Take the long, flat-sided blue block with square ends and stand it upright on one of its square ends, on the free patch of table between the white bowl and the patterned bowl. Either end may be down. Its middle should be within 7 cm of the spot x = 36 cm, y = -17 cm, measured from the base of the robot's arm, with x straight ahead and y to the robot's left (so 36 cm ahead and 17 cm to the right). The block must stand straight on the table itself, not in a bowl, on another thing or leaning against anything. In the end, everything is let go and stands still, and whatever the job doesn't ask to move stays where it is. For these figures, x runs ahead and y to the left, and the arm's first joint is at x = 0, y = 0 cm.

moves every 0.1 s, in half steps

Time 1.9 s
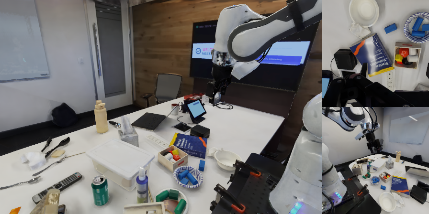C520 R566556416509596527426525437088e635464309

R501520510494506500470
R501540518488512499470
R502566530480522501472
R500582542476526503482
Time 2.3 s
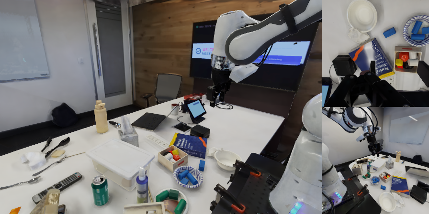C520 R567562417511597522423522440062e632461313

R497580550474528503492
R495582556474530501500
R493584558472530501500
R491580556474528501500
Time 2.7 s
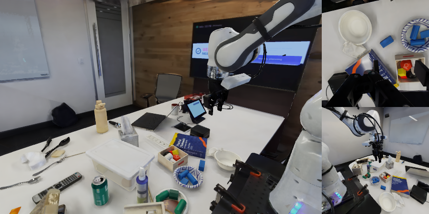C520 R568574421512599507416514448058e622456328

R491584556474530501500
R491586556474530501500
R493582554476530501500
R493586554474530501500
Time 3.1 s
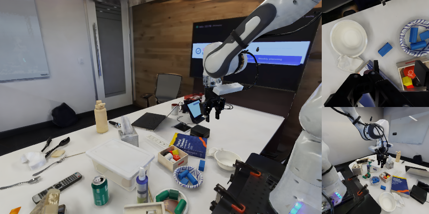C520 R568586426512599493409508459058e611455345

R493590556474530501500
R493586554476528501500
R495588552474526501500
R495592552474526501500
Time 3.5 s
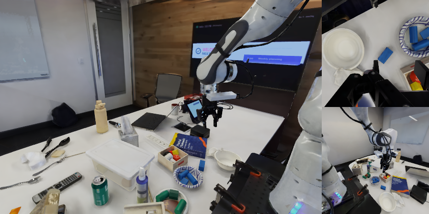C520 R568599431509597479404503473058e602458362

R498586548474524501500
R498588544472524501500
R498590540470524500500
R496584536470524500500
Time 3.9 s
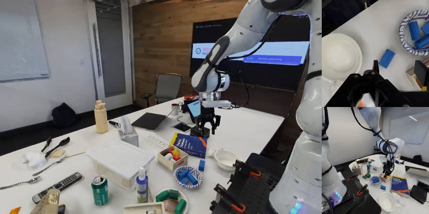C520 R568613436505594467401501486058e594466377

R496586534470524500500
R494590530470524502500
R493584528470524502500
R491586522470524502500
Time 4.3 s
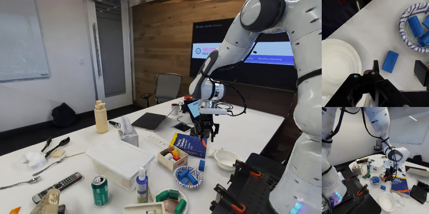C520 R569626439501589455400500499058e590477391

R489580519472522505500
R487572515474520505500
R485562513478518505500
R485548511480516503500
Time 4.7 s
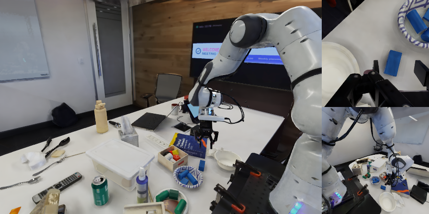C520 R569637440495584446400500509058e588488401

R486536507482514503500
R486526505484512503500
R486518505488512503500
R486514505488510501500
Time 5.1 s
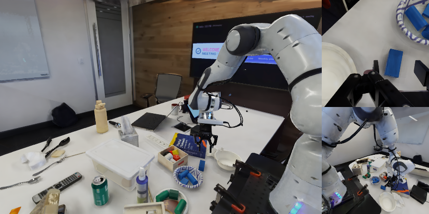C520 R569643440492581442401500513058e588494405

R488512503488510501500
R488512501488510501500
R488512501490510501500
R488506501492508502500
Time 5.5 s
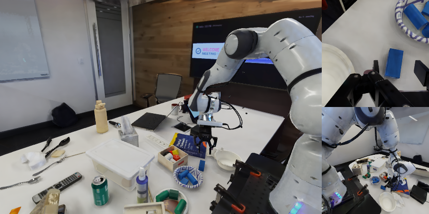C520 R569646440491580440401500515058e588497407

R490500503492508502500
R490494503494506502500
R490492503494506502500
R490490503494506502500
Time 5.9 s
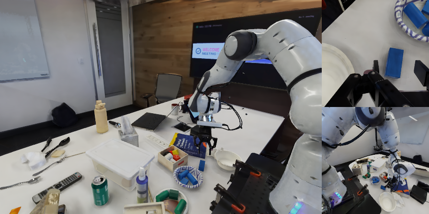C520 R568646440490579440401500516058e589498407

R490490501494506502500
R492494504496504502500
R496496502
hold
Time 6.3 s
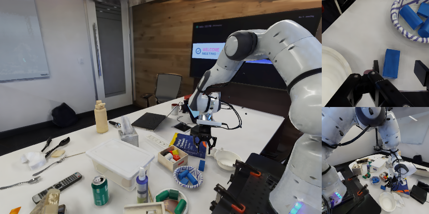C520 R567645440488578438402500518058e589498408

hold
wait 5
R496526492
R495548484
R493562478
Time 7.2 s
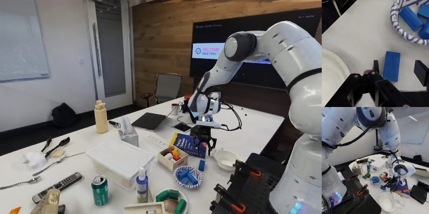C520 R567647438488577437402500519058e589499409

R493568482
R494556492
R496548498
R498540502
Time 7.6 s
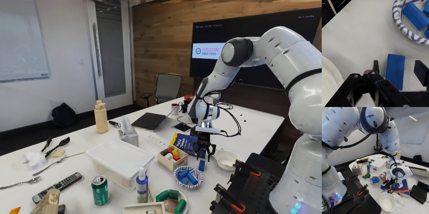C520 R566655435488576436402501519058e588504410

R498534504506498500500
R498532504506498500500
R498532504506498500500
R500532504506498500500
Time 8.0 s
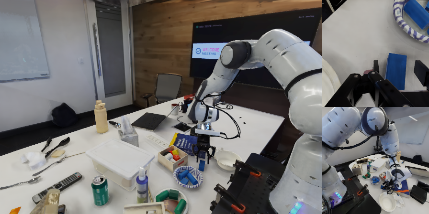C520 R566658434488576436402501519058e587506411

R500532502506498500500
R500528504508498500500
R500522506508498502489
R500516506508498502489
